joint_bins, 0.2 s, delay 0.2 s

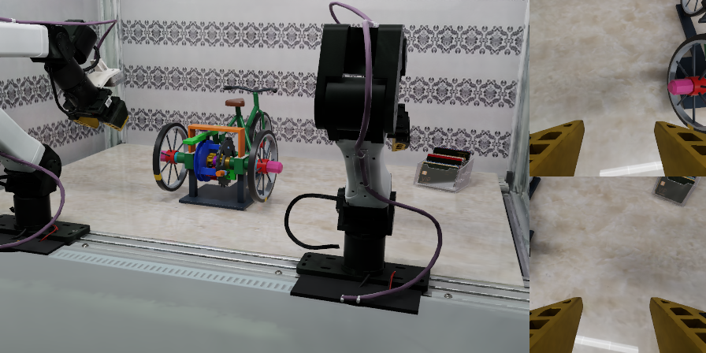R joints 2 42 39 -46 -5 -5, 229 -284 163, 65 10 -75, 15 -99 0, 59. L joints -1 43 39 -44 6 6, 235 286 164, 66 -10 -74, -14 -99 0, 59. Camera -865 -412 398, 92 29 -27, 30 -95 1

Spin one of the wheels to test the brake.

128 128 129 128 128 128 163 128 128 128 128 128 128 164
